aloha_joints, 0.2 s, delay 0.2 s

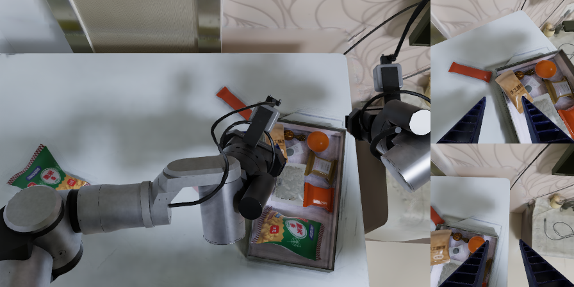R joints -44 -72 28 -105 -60 70 -54, 503 -322 137, 58 4 -81, 7 -100 0, 50. L joints -75 20 -67 -91 29 71 26, 470 -126 89, 62 -33 -71, -46 -89 0, 57. Camera 133 -31 1027, 33 0 -94, 0 -100 0
[-1.313, 0.357, -1.165, -1.595, 0.507, 1.234, 0.458, 0.56, -0.763, -1.260, 0.488, -1.839, -1.053, 1.215, -0.948, 0.48]

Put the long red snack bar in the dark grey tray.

[-1.285, 0.672, -1.048, -1.825, 0.759, 1.340, 0.544, 0.55, -0.900, -1.024, 0.626, -1.701, -1.028, 1.151, -1.195, 0.48]
